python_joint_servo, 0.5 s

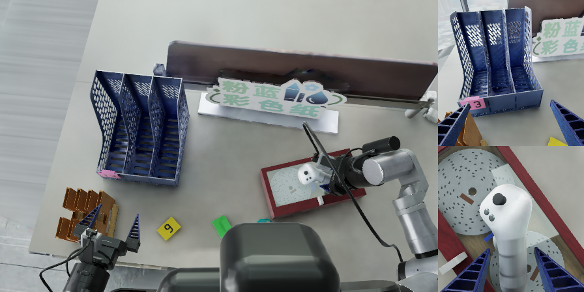R joints -19 -50 9 -97 -68 81 -141, 368 -279 82, 16 39 -91, 93 -37 0, 56. L joints 65 45 10 -136 10 -16 62, 247 316 231, 93 -25 -25, -26 -96 -1, 103. Camera 71 49 1255, 33 0 -94, -2 -100 0
right.servo_j([-0.333, -0.881, 0.154, -1.701, -1.181, 1.422, -2.468])
right.gripper.move(0.056)
left.servo_j([1.126, 0.790, 0.180, -2.374, 0.170, -0.284, 1.090])
left.gripper.move(0.103)

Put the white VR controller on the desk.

right.servo_j([-0.336, -0.881, 0.156, -1.698, -1.182, 1.422, -2.473])
right.gripper.move(0.000)
